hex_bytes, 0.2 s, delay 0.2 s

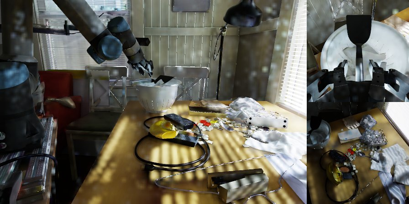R -38 111 957, 36 72 60, 83 5 -55, 42. Camera 322, 0 27 96, 100 0 0

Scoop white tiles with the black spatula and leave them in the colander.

8008008008008008007FB
